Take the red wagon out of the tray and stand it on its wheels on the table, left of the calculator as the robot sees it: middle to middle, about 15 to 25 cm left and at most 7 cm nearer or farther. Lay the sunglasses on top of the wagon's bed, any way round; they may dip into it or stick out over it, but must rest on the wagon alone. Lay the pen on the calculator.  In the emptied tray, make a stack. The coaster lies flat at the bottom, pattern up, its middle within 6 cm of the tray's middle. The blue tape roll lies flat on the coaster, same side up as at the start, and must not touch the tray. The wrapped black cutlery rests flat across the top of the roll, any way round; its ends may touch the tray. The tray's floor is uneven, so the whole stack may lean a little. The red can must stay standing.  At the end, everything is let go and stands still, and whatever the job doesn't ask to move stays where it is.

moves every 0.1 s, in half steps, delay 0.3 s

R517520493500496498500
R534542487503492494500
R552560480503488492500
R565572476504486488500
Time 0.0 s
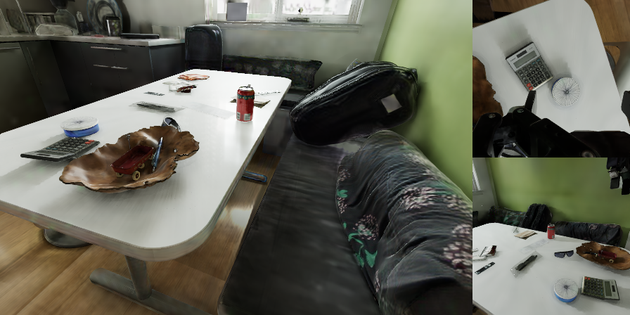C530 R386482388469595500428477565089e355401281

R569574475504486488500
R569572475506486487500
R569572477506486487500
R567570475504484487500
R567570475504484487500
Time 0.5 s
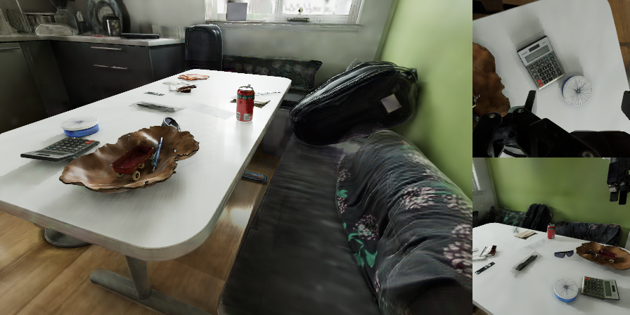C530 R394493385472596499423478560089e356401282

R567570475504484487500
R567570476504484487500
R567570475504484487500
R567570475504484488500
R567572475502484488500
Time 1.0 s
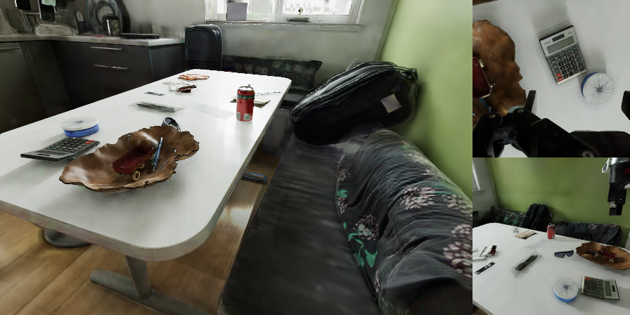C530 R404505381478598500417482553089e358401285

R567572475502484488500
R569572477502482486500
R567572476502482486500
R567572476502482486500
R567572476502484488500
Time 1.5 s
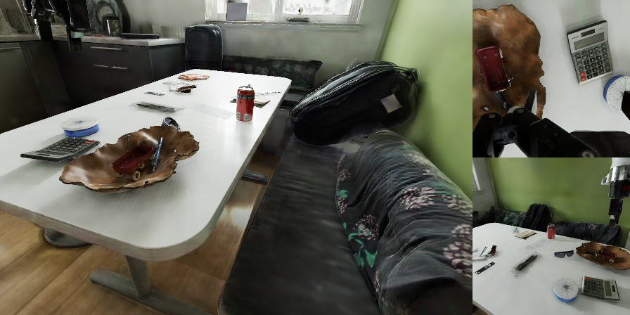C530 R415519376484599500412486546089e362401289

R567570476502484488500
R567572476502484488500
R567572476502482486500
R567574476500482486500
R565574476500482488500
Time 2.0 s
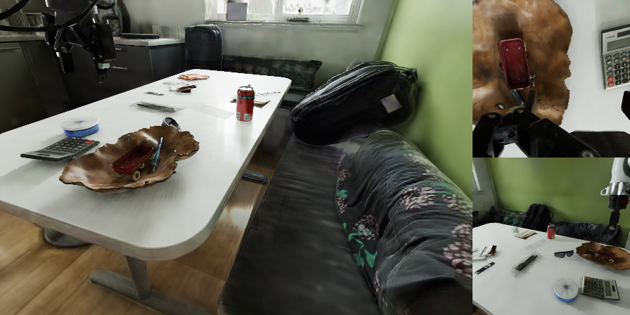C530 R425532373490599500408490538089e368402295

R549552484500486490500
R547548485500488490500
R543542487502488490500
R542540489502488490500
R534530489501490492500
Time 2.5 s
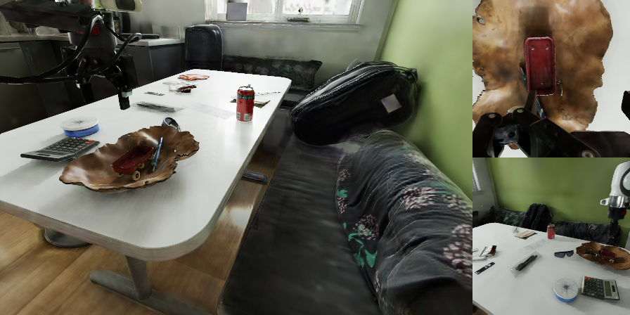C530 R435544369495600500405496530089e375405302

R530528489499492494500
R528524490501494496500
R528522492501496496500
R527520494
R527520496
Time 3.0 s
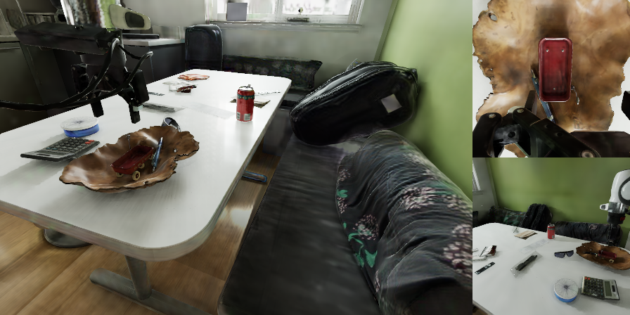C530 R439551367498600500404498526089e379406306

R525518498
R526518500
R526516502
R524510504
R522504504
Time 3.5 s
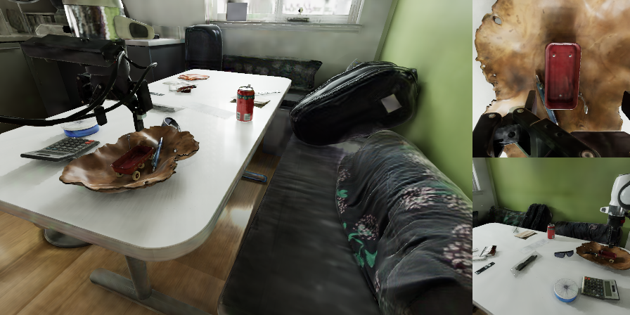C530 R441555365499600499403499526089e381408308

R517500505
R517498505
R517498505
R517498505
R513500504
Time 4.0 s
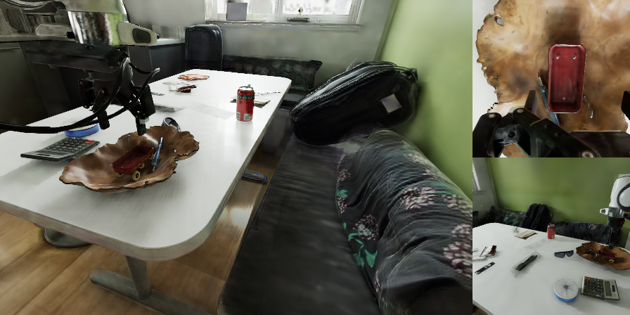C530 R442557365499600499403499526089e382408309

R510500504
R504502503
hold
hold
hold
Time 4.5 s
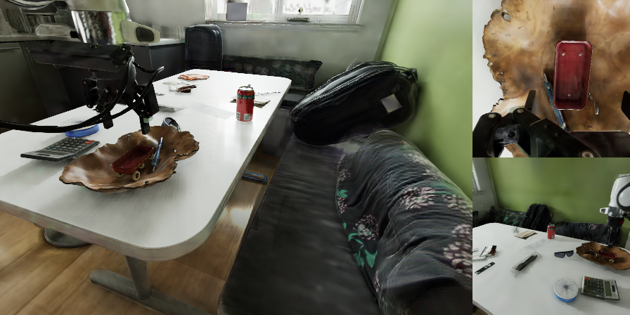C530 R444556366500600500403500525089e383409310

hold
hold
R498526500500500500489
R500550498500502500489
R498552498500502500492
R496560497
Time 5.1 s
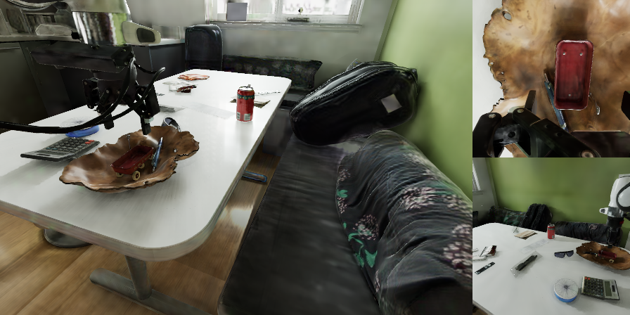C530 R444557366500600500403500525088e384409310

R498554500
R497548504
R497540506
R497528508
R495522507
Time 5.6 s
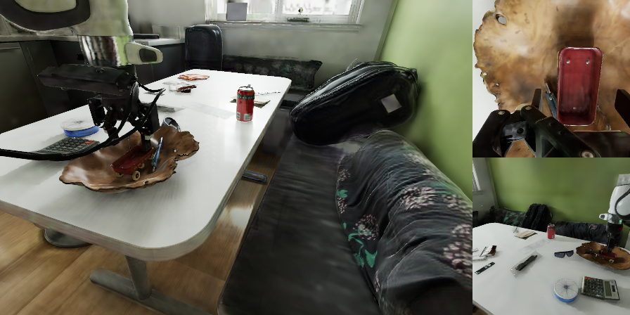C530 R444565365500600500403500526078e388412315

R495518507
R493518505
R493518505
R493518503
R493518503
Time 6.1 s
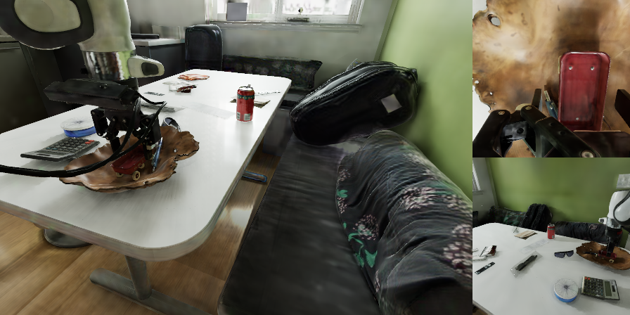C530 R444571364500600499403501526078e391415318

R493514503
R495510505
R495504505
R495502505
R495500505502500500460
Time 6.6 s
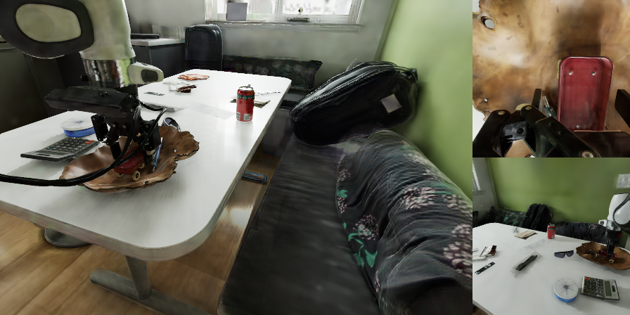C530 R444574364500600499403501525078e392417320

R495500505502500500460
R495500505502500500460
R496500501500500502460
R498500500500500500460
R498500498500500500460
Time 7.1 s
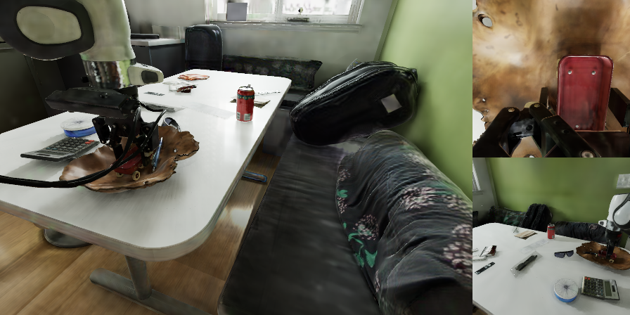C530 R444574365500600500403500525062e392417320

R498500498500500500460
R498500498500500500460
hold
hold
hold
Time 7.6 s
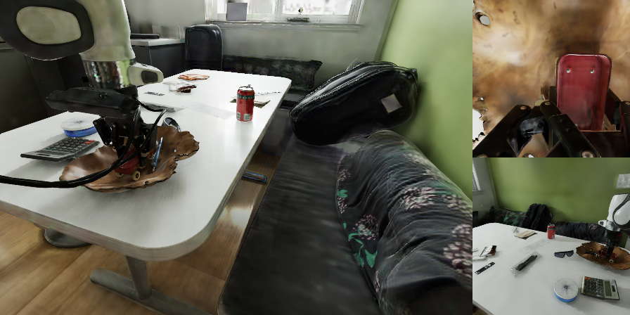C530 R443574365500600500403500526050e392416319

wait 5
R498488498
R498476498
R492448501
R485420506
R466404511
R447394516
R428402521
R416414521
R409430522494502501490
R407442523494504501490
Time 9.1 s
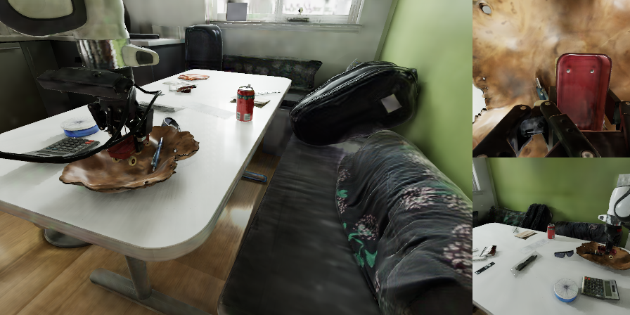C530 R441564368500600502403500525050e387412315

R407452523494504499490
R409458526494504499490
R409464526494504497490
R409468526494504497490
R409472526494502497490
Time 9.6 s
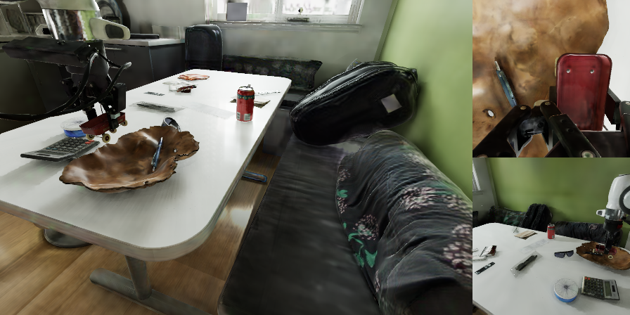C530 R425555375499600502403499525050e377407309

R411476526494502497490
R413478526494504497490
R413480526494504497490
R415484527494504497490
R414486528494504497490
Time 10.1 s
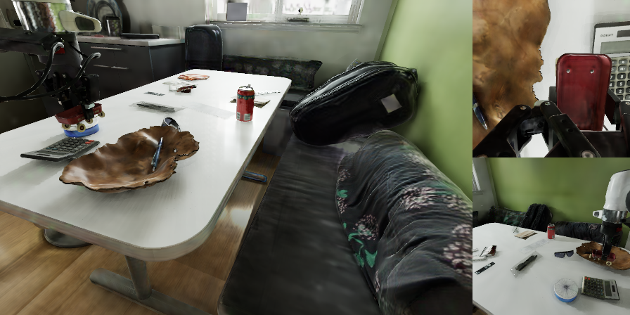C530 R408553383499600502403498525050e371406308

R416488529494504497490
R416492531495502495490
R417496535495502495490
R419500539495502495490
R420504544496504497490
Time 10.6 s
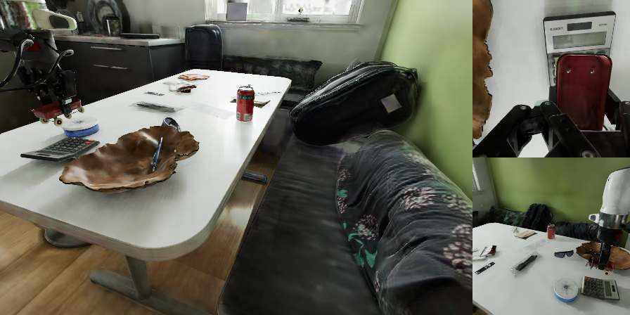C530 R391553389498600502404498526050e368405309

R421510548496504497490
R421516550496504497490
R421520552497504495490
R421522552497504495490
R420524554497504495490
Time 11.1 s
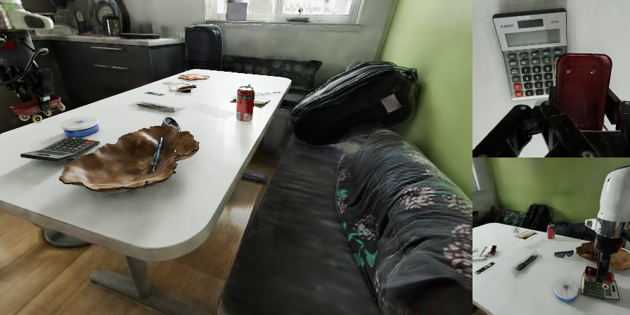C530 R374554395498600501404498526050e366406312

R420528556
R422532556
R424540556
R430542553
R450534545
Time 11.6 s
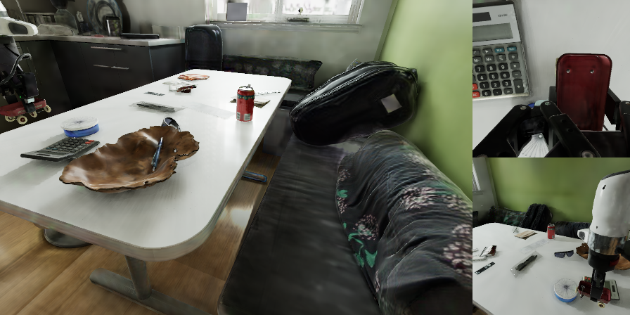C530 R358558401498600500404498527050e364409320

R463538539
R476536535501504494490
R483536532501504494490
R487534528501504494490
R492526525501502494490
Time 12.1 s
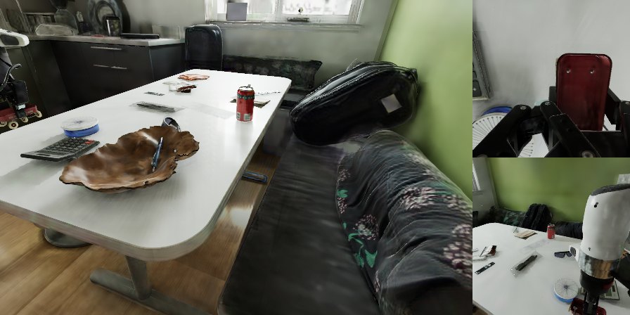C530 R346564407498600499404498527050e363414329

R500524522501502494490
R505520521501502492490
R509520520501502492490
R507520517501502492490
R507520517501502494490
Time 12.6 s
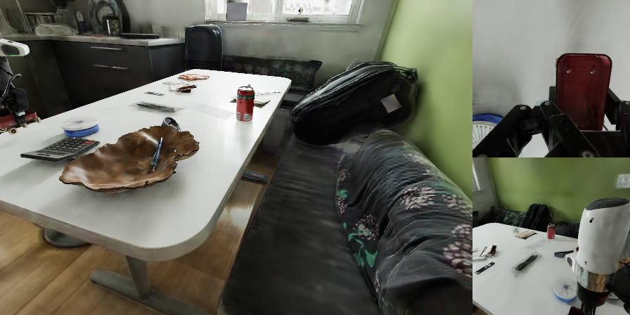C530 R342570408497600499404497528050e363418334

R508518515501502494490
R508512515501502492490
R508506515503502492490
R508502515503502492490
R508500515501502492490
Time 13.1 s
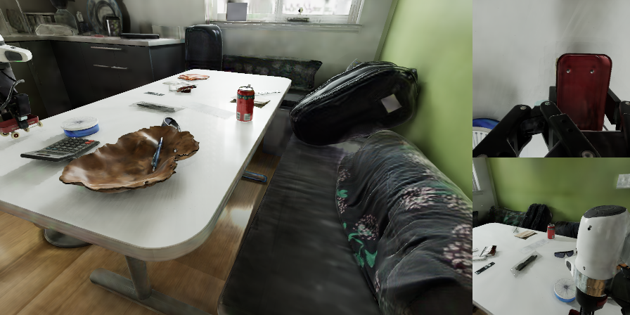C530 R342573409497600499404497528050e363420336

R508500513501502492490
R506500511
R505500507
R504500503
hold
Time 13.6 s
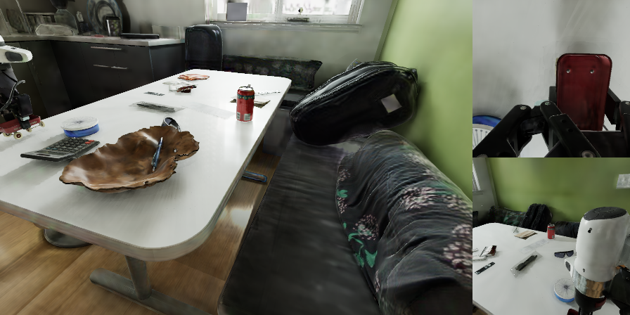C530 R343573410499600500404499528050e362421337

hold
hold
hold
hold
hold
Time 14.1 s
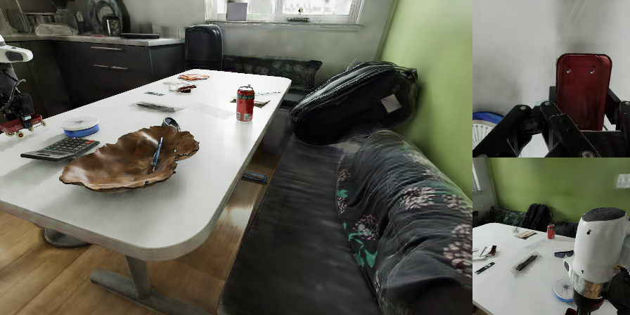C530 R343574411500600500404500529050e362421337

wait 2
R498506500
R498512502
R498514502
R498516502
R497514504
R499512504
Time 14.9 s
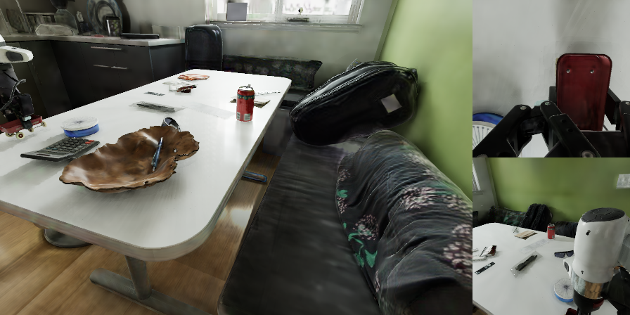C530 R344574410501600500404501529050e362421338

R499510504
R499508506
R499506506
R499506506
R499506506502500502526
